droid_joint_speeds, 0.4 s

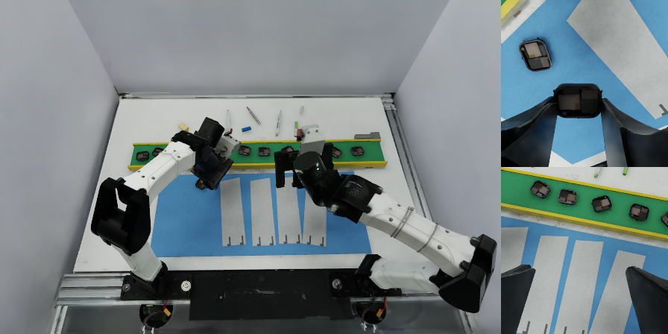R joints 51 67 62 -32 33 25, 267 -100 248, 86 18 -49, 19 -98 -3, 89. L joints -27 98 75 -51 3 11, 303 154 105, 23 -16 -96, -61 -79 -1, 44. Camera -162 26 962, 52 0 -86, -1 -100 -1

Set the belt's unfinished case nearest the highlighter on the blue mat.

[0.00, 0.00, 0.00, 0.00, 0.00, 0.00, 0.00, -0.06, -0.33, -0.34, -0.07, 0.21, 0.63, 0.58]
